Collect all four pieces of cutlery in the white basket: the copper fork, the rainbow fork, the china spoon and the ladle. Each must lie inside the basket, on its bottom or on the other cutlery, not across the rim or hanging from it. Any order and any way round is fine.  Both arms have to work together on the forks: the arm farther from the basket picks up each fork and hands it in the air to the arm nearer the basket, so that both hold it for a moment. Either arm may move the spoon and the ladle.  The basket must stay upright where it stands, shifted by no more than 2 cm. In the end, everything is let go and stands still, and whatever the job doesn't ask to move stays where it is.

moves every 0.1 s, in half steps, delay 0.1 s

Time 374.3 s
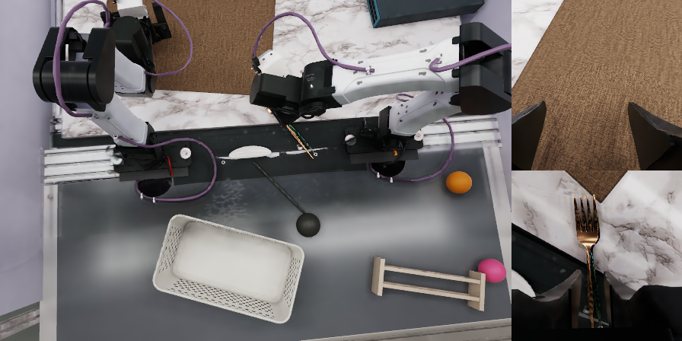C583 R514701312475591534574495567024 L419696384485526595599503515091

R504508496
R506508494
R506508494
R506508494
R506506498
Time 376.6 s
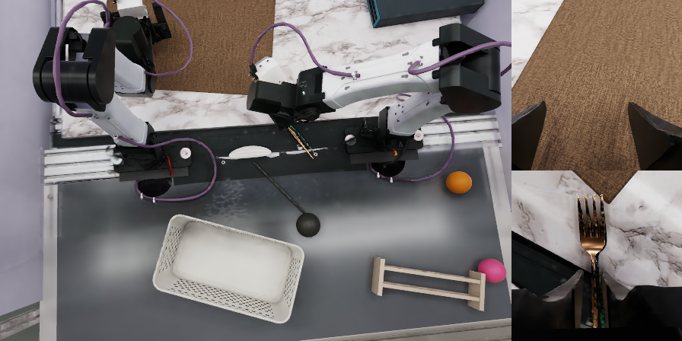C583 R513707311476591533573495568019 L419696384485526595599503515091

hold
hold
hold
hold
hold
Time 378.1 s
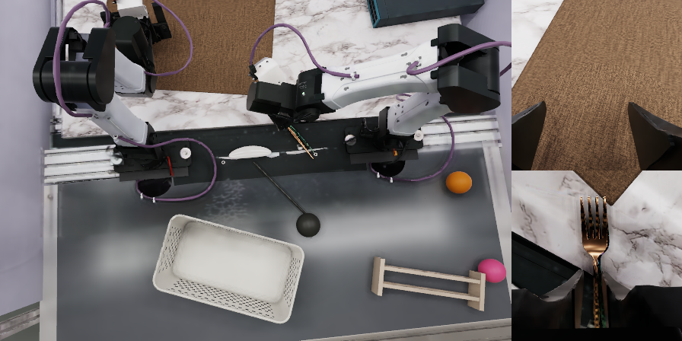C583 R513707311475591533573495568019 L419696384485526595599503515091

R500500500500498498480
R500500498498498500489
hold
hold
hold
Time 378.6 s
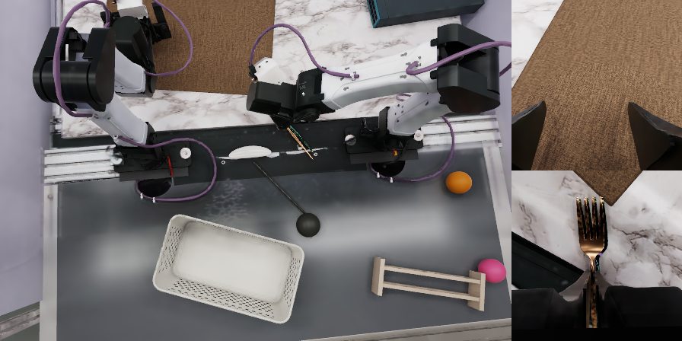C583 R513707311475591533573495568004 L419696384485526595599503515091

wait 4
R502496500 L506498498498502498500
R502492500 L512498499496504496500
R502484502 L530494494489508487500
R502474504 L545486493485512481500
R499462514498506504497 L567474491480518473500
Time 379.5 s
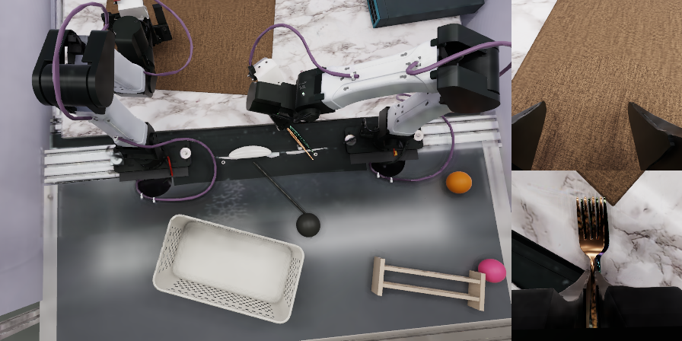C583 R512707310475591533572496569004 L420698383486530594599502514091

R496448522495508508497 L583474490474522466500
R487438543495514518497 L589480482467524462500
R478430559492518528497 L592488470459524461500
R469428572491520535497 L591492456453524461500
R464430580489522539497 L590488450451522460500
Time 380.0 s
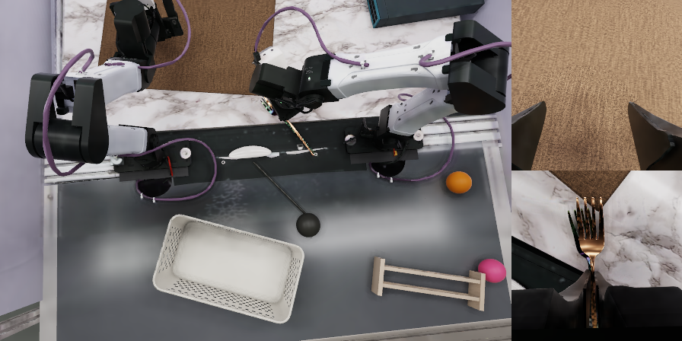C583 R514703315474592528577502563004 L434692381505542591599486501091

R458430583489522543497 L590480446451522462500
R450428585489522545497 L588474442451520462500
R452436561495512538497 L565482454462514471500
R450432561497512540497 L563478452464514471479
R451432565497514542497 L566470450462514471479
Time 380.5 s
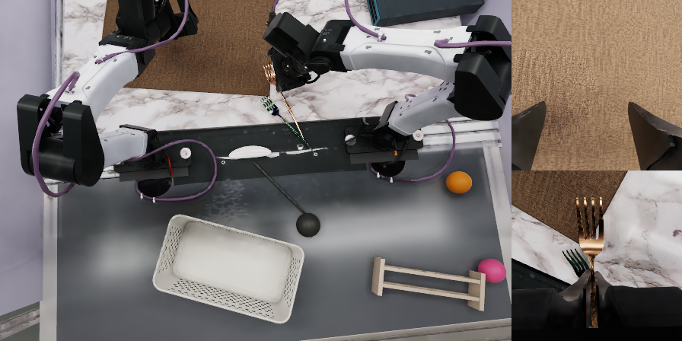C583 R511697328464590524585521548004 L449689375525560576594468495088

R458438559497512536497 L559464462470512474485
R457432573497516538497 L569450463472514472476
R453430575497516540497 L571454457468516470477
R455438565497514536497 L561462458470514474484
R459440573495518536497 L567456459468514472489
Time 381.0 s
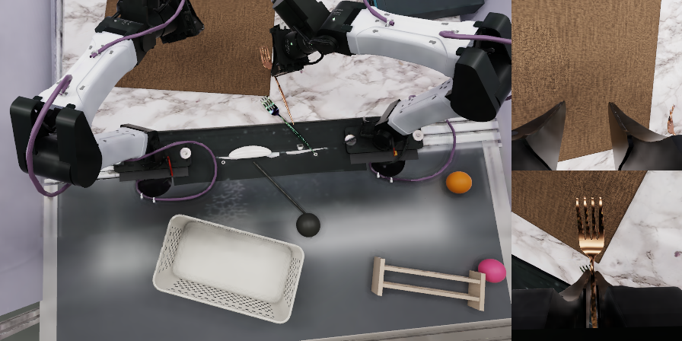C583 R508692337452585522584537539004 L460685368539567563589454494048

R459440573493520538497 L569456453462516471490
R459442565496518534497 L563464458466514476492
R461436573497520536497 L567456455464514473500
R459434575497520538497 L568454449462516473500
R461438567498518534497 L559458454466514476500
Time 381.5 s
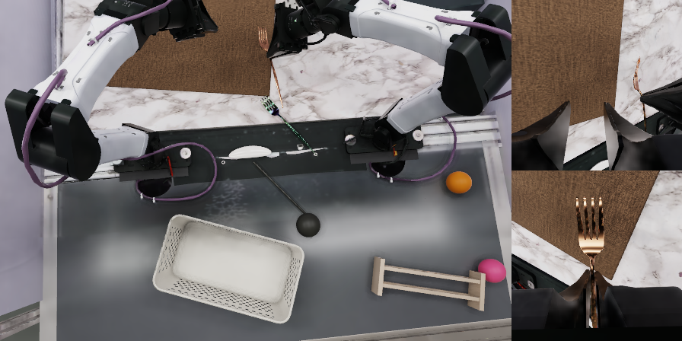C583 R505688347444580522582550526004 L471680362553571547581442495038

R465440570498518532497 L563452452464514473500
R466440562500514530497 L564454448462514473500
R468442554502512528497 L557458454465512478500
R473446548504510524497 L559464458467512478500
R473450540505508520497 L555474462471510482500
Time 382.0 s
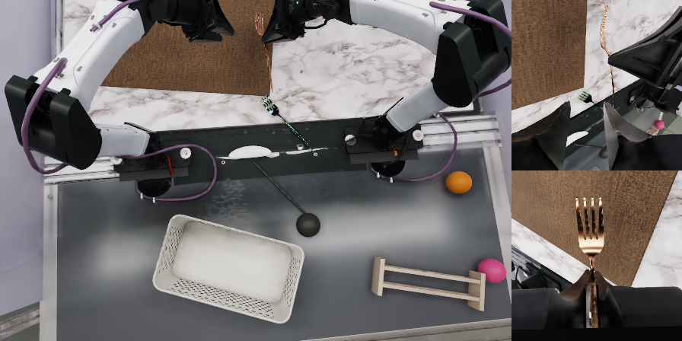C583 R502684355437575523578561516004 L482675355565570530574432500038

R475452536505508518497 L552478468475508482500
R478454535507506517497 L548486477481506487500
R482458533509506515497 L539488485487504489500
R482458531509506515497 L532490494491502489500
R482460529509504513497 L530490498495502490500
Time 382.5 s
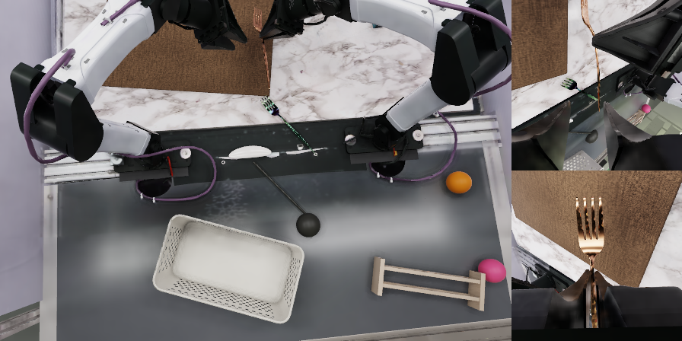C583 R501683356435573523576564513004 L490676350569570519570429506038

R484460529509504513497 L528488502497502490500
R484462527509504511497 L528492502497502492500
R486464525509504511497 L528498502497502492500
R489476517507502509497 L524498504499502492500
R495488508 L520494503499500492500
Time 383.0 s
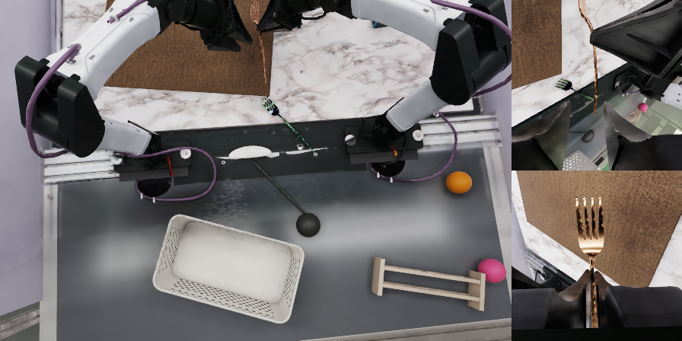C583 R499679359432569526573567514004 L493677350570569518569428506038

R500496502 L514494501498500494500
L510496499
L508496497
L508496497
L508496497
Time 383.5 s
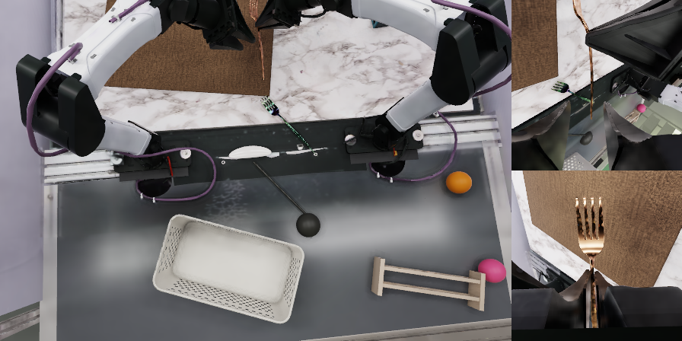C583 R498678360431568527572568515004 L494676351571568518568427506038

L506498496
L504498498
hold
hold
hold
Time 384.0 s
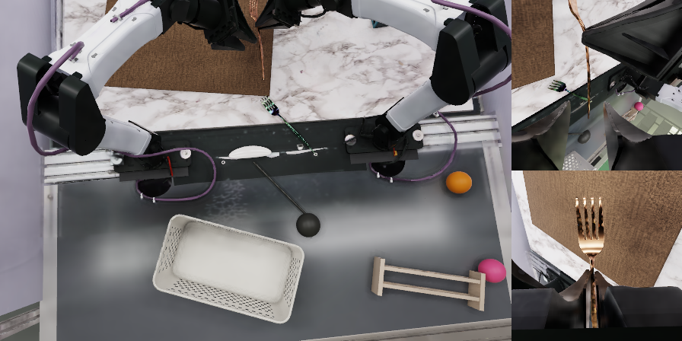C583 R498678360431568527572568515004 L495676350572567517567426507038

hold
L504504502
L510510503
L520520503500500500490
L524526504500500500490
L524530504500498502493
L518530505
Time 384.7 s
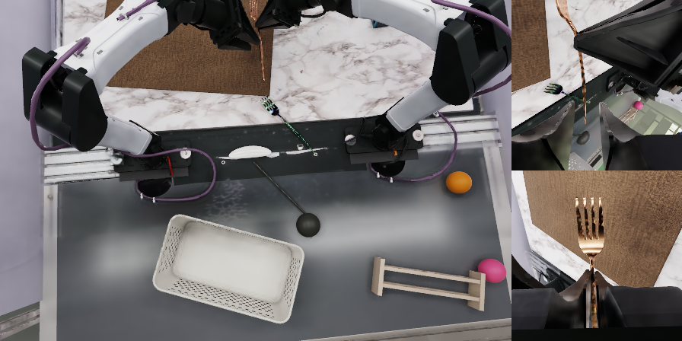C583 R498678360431568527572568515004 L499678350573566516566425506029

L514526507
L509524509504496504500
L505524508504496504500
L503522508502496504500
L502522506502494504500
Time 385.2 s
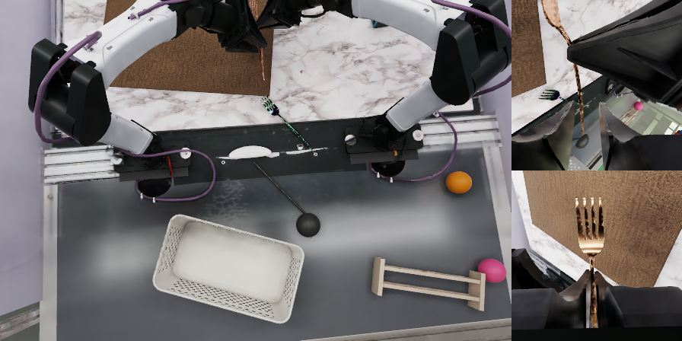C583 R498678360431567527572568515004 L502681350574566515566425506029

L504522506502494504500
L500520504502494504500
L498516506502496506500
L493514508502496506500
L494512506502496506500
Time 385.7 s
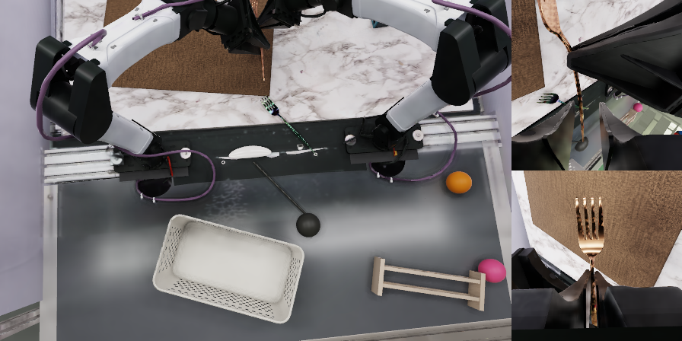C583 R498678360431567527572568515004 L504682350574566515566425506029

L494510506502496506500
L494508506504496504500
L494508506
L496506502
L496504500
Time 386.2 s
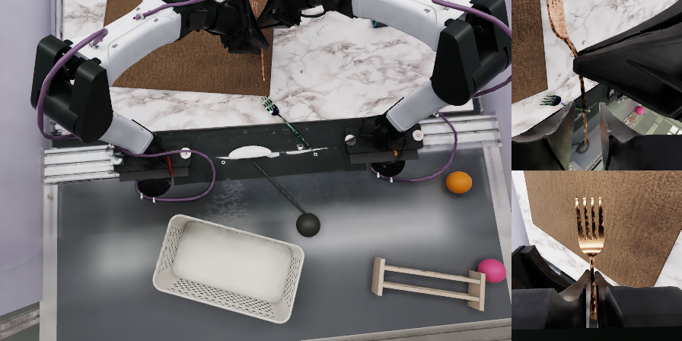C583 R498678360431567527572568515004 L503683351572567517567426506029

hold
hold
hold
hold
hold
L500496500
L500496500
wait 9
L500498498500500500473
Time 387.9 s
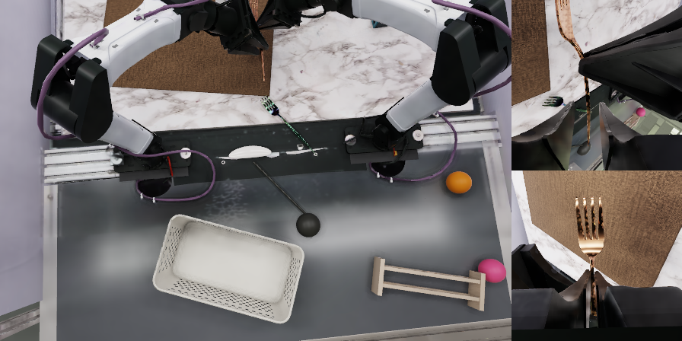C583 R499678360431568527572568515004 L503684351572567517567426507029

L500498498500500500473
L500498500498500500484
L500500500
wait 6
R500500500500502498519
R500500500500502500519
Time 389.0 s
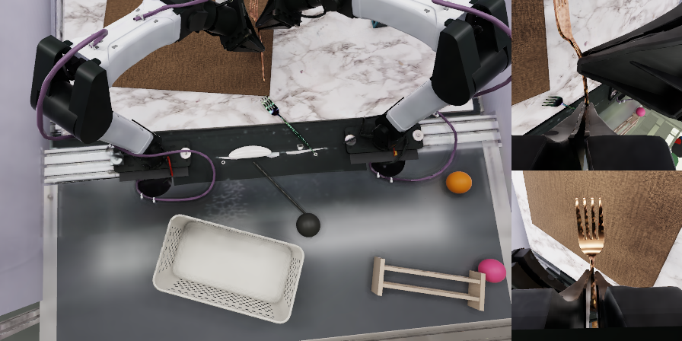C583 R499678360431568527572568515004 L503684351572567517567426507003

R500500500500500500516
hold
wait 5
R506494502
R510490503
R524476504
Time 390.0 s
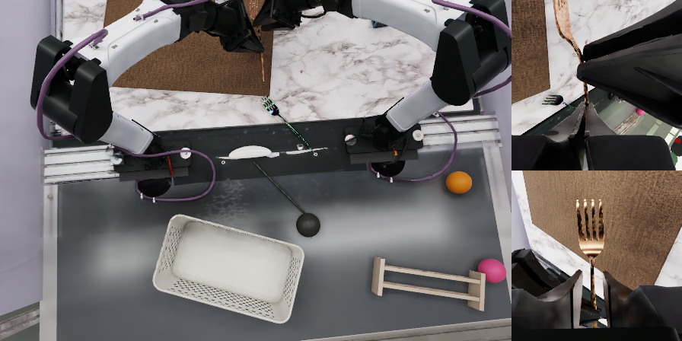C583 R499678360432568527572568514022 L502684351572567517567426507003

R536460505
R542448505 L497496492
R542440503 L493492481502502502499
R530444504 L487484455504508504499
R520452501504494502500 L483478431506512506499
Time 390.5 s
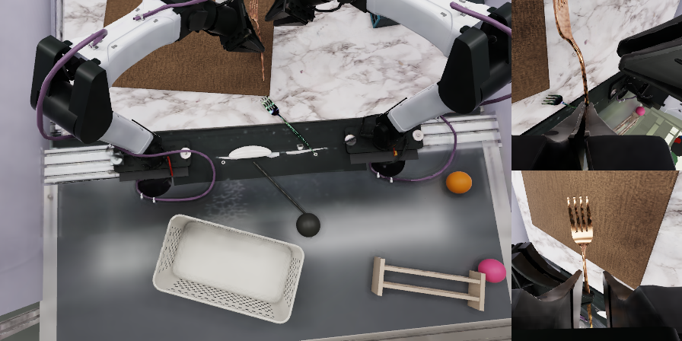C583 R506674361433569528573567511022 L502684350572568516568427507003

R508466501502494502500 L482476409509520511499
R502476500 L477486398511526517499
R496478504 L474510408509524521499
R496478506504496502500 L470526408508526527499
R493476508506496502500 L468532408510528529499
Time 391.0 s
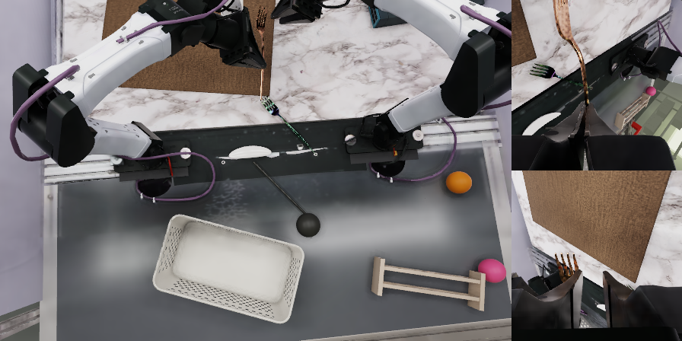C583 R509671360433570526574567511022 L504675335573568510568428493003

R493476508506496502500 L468530416510526527499
R493478508506498504500 L466526413512528527499
R496490504 L464526415514530527499
L465526425512526527499
R498504496500498498500 L465522421514528525499
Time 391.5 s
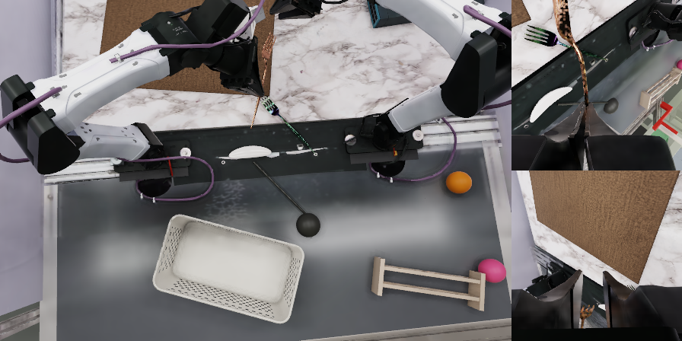C583 R508668361432568527573567514022 L503675318566575500572436474003

R499506490502496494500 L463518423516528525499
R499506488502496494500 L466514435517526521499
R498512474505492488500 L469508432517528521499
R499518462509488483500 L471504434519528519499
R497518460509488483500 L474502444519526517499
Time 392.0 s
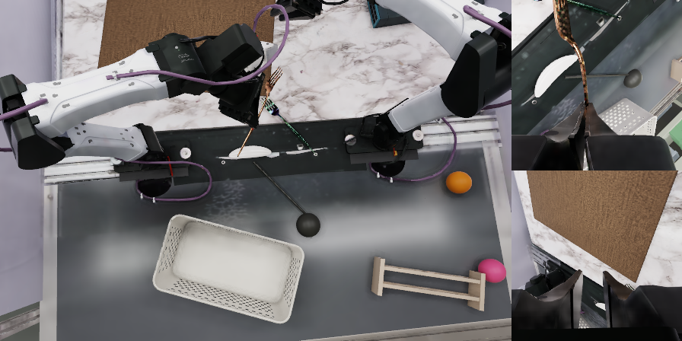C583 R508669359433569526574566516022 L501677301556582491572446456003

R502524448514486477500 L474498438519528515499
R506534440514484471500 L472498438519528517499
R508540440514486471500 L474498448519524515499
R515550435512484467500 L472500440519526515499
R521560433513484463500 L472506440519526517499
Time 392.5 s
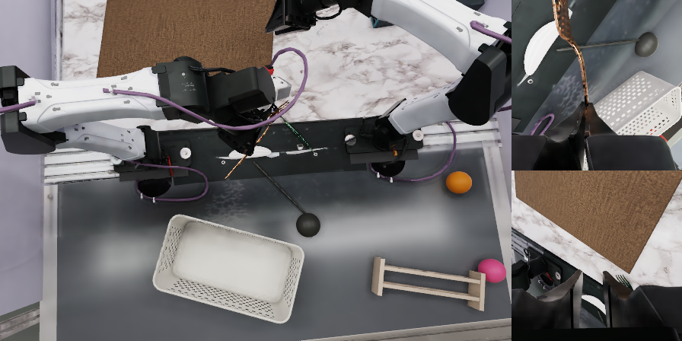C583 R506669350436573524576557532022 L499675285547587484562455436003

R522558441513486463500 L473510450519520517499
R522558437513484463500 L476510444519522519499
R524558438515484461500 L474510444521522518499
R526554446514488465500 L477510452519518515499
R528556442515486463500 L474510446519522515499
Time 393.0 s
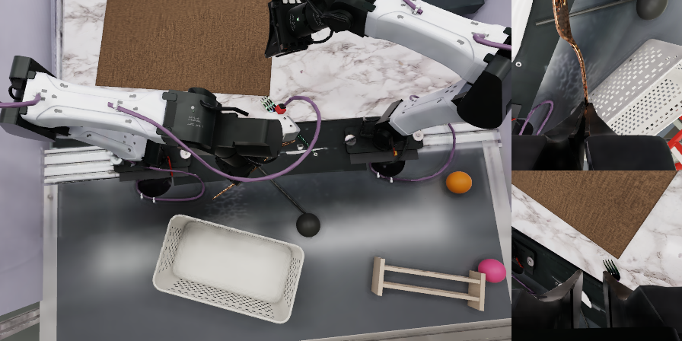C583 R506674338445580522578541547022 L496675270536591482549464420003

R530556442517486463500 L474510446521522516499
R530554448516486465500 L477508454521518514499
R530554444517484463500 L476508446521522514499
R534554446519486461500 L474508446521522514499
R533552452519488463500 L477506454521520512499
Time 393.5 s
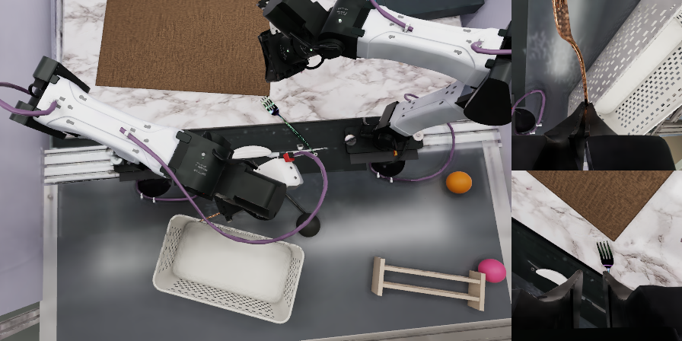C583 R506679326454586522576525560022 L493675254526595481534473410003

R533558452519488463500 L474508448523522512499
R537564458519488463500 L472510448523524512499
R537566462519490463500 L473508452523522510499
R536572470516494467500 L472512448524524508499
R536574478516496469500 L469512450524524508499
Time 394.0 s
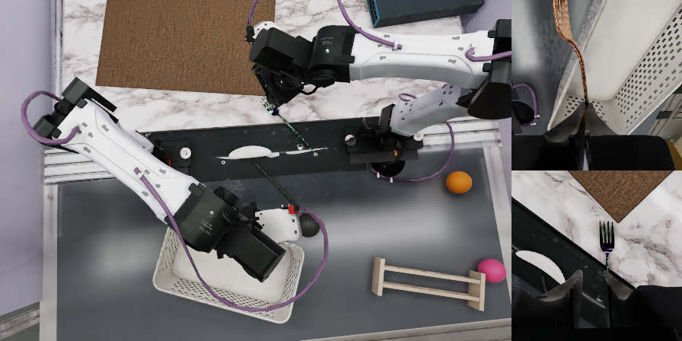C583 R507684315461589524569510572022 L489675238516597483515481403003

R533574486514500473500 L473512454524522506499
R526576494512502479500 L473528454524522506499
R522576500511504485500 L475542460524522506499
R518560505509506491500 L481538483522514504499
R514550505509506493500 L488556495518510501499
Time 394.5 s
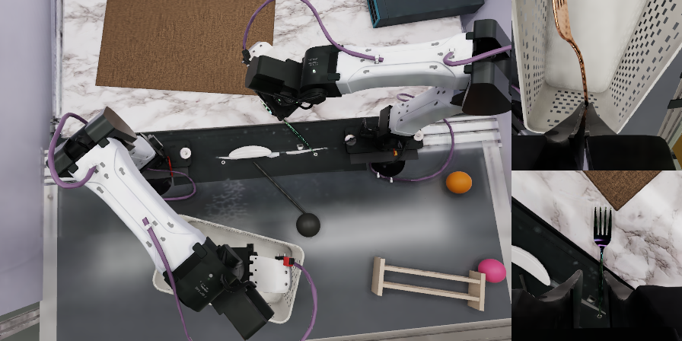C583 R511693312469592526565500576022 L484678223509599488498488401003

R510540507508506495500 L496568506514506499499
R512538505509506493500 L501568508512504497499
R516538505507506490500 L501590514514502497499
R518534503507506490500 L503598514512500497499
R520532503507506490500 L503598516510500495499
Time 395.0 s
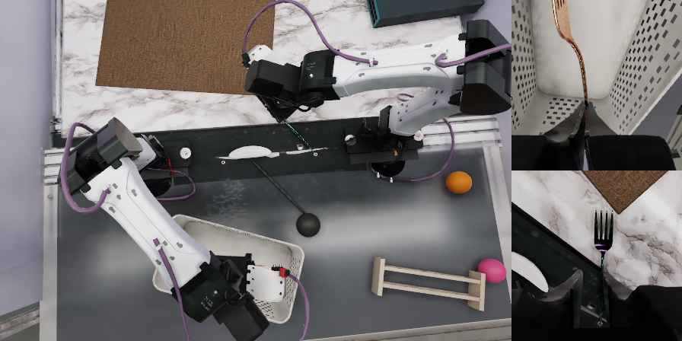C583 R510696312468591527565500576022 L482688220506599490494491401003

R520530503507506490500 L505592516510500495499
R522530504507506490500 L509580513509500493499
R518526503505504490500 L509570513509500493499
R512516505504504494500 L505562514508500495499
R504506504 L503548518508500495499
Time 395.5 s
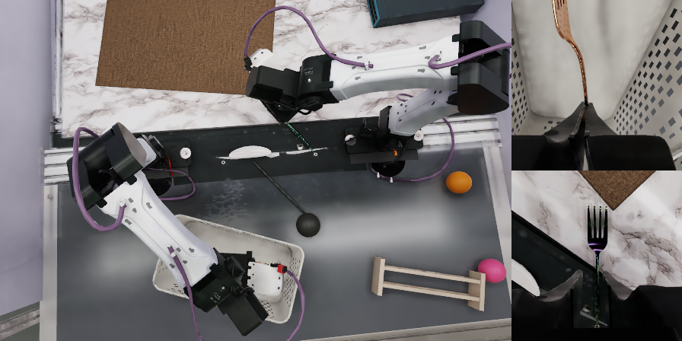C583 R512699312472592529567497575022 L482701220506599491494491401003

L501544520510500497499
L498540522510500497499
L498542524512500497499
L496544528512500499499
L494542528514500499499
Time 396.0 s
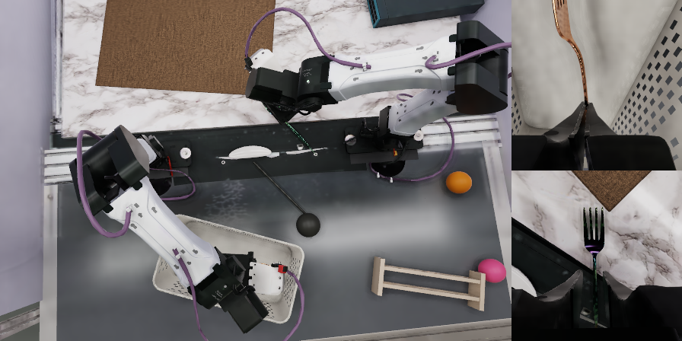C583 R512700313473591531568495574022 L483705219508599489494490401003

L494540528514500499499
L496538528512500499499
L494534530512500497499
L494530530512500499499
L494526530514500499517
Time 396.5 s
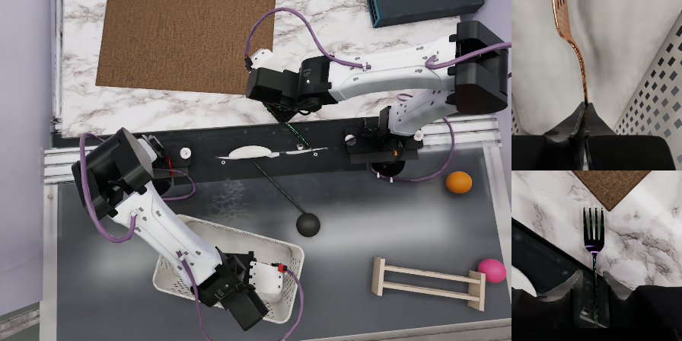C583 R512700313473591531568495574022 L483708219508599489494490401003

L494524528514500499517
L494522528514500499514
L494522528514500499500
L494520526512500499500
L494516522510500499500
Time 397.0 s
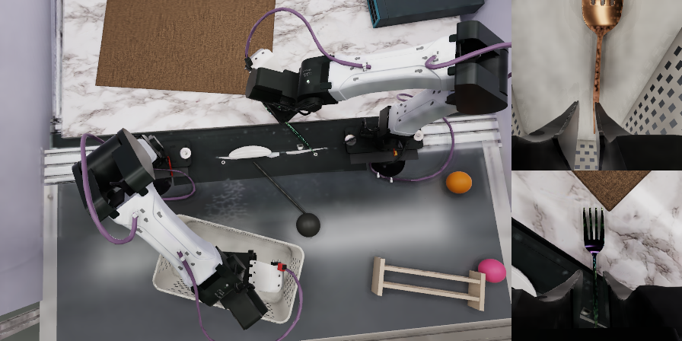C583 R512700313473591531568495574022 L483709221508599492494492400019

L497508512
L500502504
hold
hold
hold
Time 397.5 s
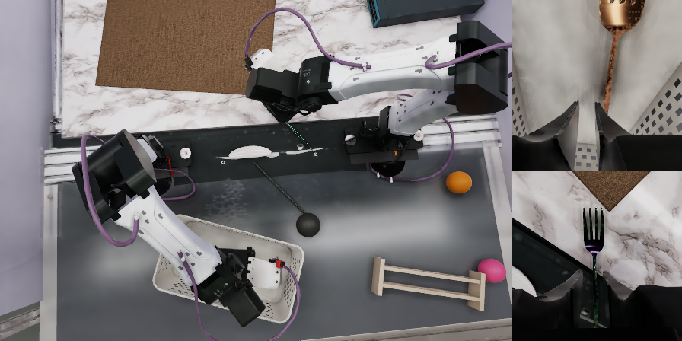C583 R512700313473591531568495574022 L483711223509600495494496400019

R504506496 L500486500
R507514492 L500474500
R511528489 L500446500
R509536487 L500416498
R503528492 L504414494
R496518496 L504398494494500498500
R488510501502502506500 L498390500
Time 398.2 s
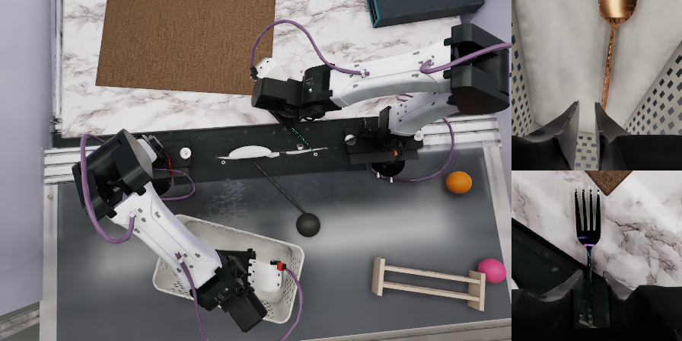C583 R516705310475592530566494575022 L483705223508600497494497400019

R488512501 L498384502
R492512501 L498396502494500498500
R494510502 L494408506
R494510502 L491420511
R494510502 L493424508
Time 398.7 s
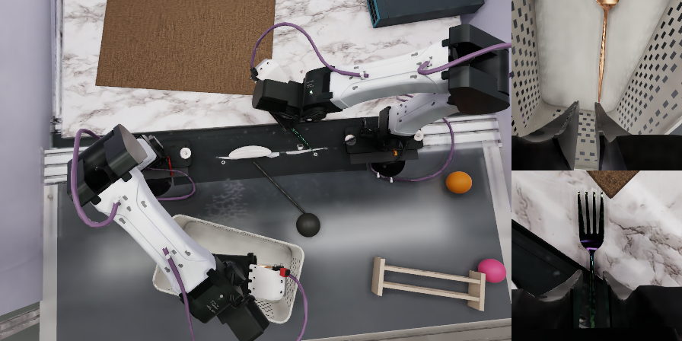C583 R515707310473591530566495575022 L483692222508600497494497400019

R496510502 L496428506
R498510502 L496434506
R498512502 L496440506
R498510502 L496444504
R498510502 L496444502494500498500
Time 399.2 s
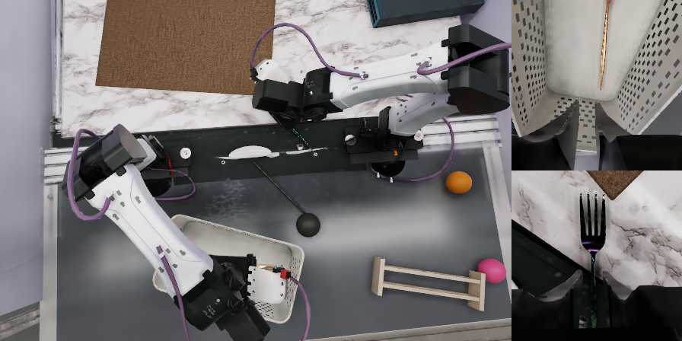C583 R515707310472591530566496575022 L483686222507600498494498400019

R500510502 L496446502494500498500
R500506502 L498448502494500498500
L498456504494500498500
L498462504494500498500
L498468502494500498500
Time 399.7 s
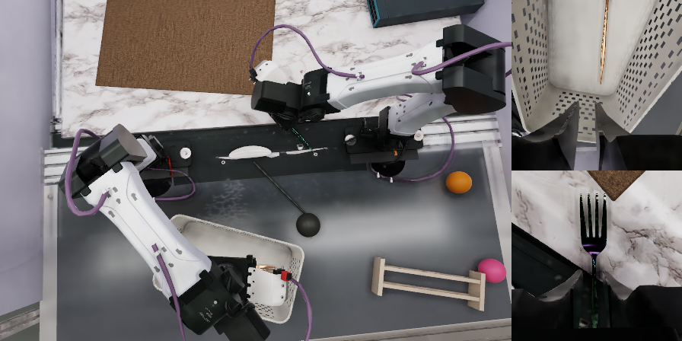C583 R515708310473591530567496574022 L483682222508600498494498400019

L498468502494500498500
L498468500494500498500
L498470500494500498500
L498476500494500498500
L498484500
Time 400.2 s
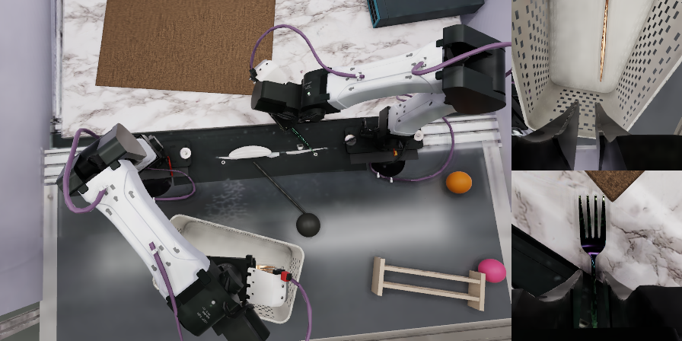C583 R515708311473591531567495574022 L483679222508600497494497400019

L498494500
hold
L498504498
L500504498
L500504498
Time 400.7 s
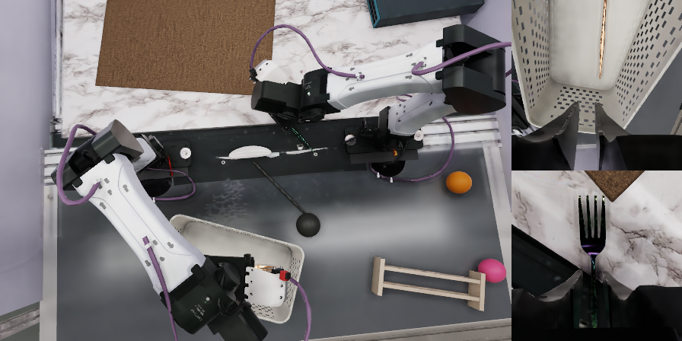C583 R515708311473591531567495574022 L483677223509599495494496400019

L500504498
L500504498
L500504498
L502504500
L502504500
L502504500
L500504498
L500504498
L500504498
L502504500
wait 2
R500500500500500500478
R500500500500500500478
R500500500498500500488
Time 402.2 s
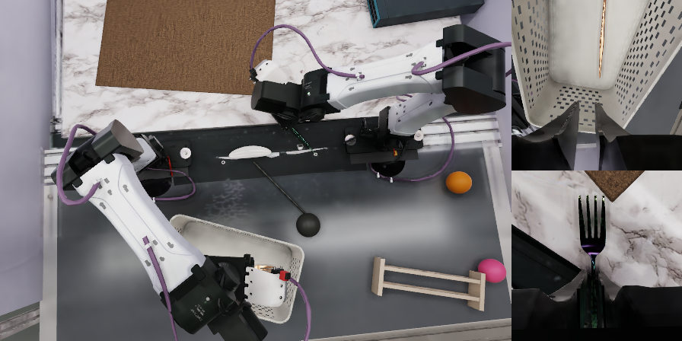C583 R515708311473591531567495574008 L482677222509599495494495400019

hold
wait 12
R500496498 L501498512498496500500
R500490498 L506496523498492500500
R500480502 L514490551494482498500
R500470504500502502497 L523476572486472493500
